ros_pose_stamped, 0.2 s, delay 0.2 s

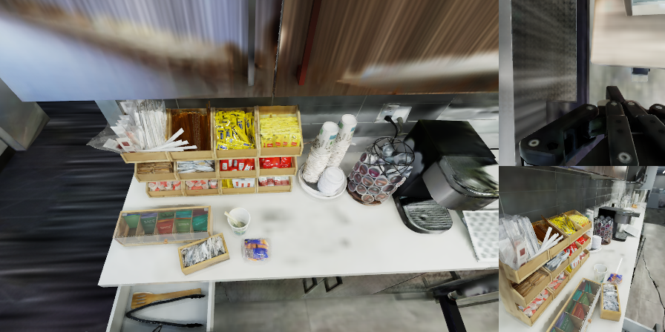R 90 326 -93, 32 -26 -91, -95 -5 -32, 0. Camera 160 -2 943, 61 0 -79, 1 -100 1
pose: {position: {x: 0.0896, y: 0.3256, z: -0.0929}, orientation: {x: -0.693, y: 0.689, z: -0.211, w: 0.023}}
gripper: {position: 0.0000}

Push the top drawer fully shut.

pose: {position: {x: 0.1129, y: 0.3367, z: -0.1088}, orientation: {x: -0.691, y: 0.686, z: -0.224, w: 0.022}}
gripper: {position: 0.0002}
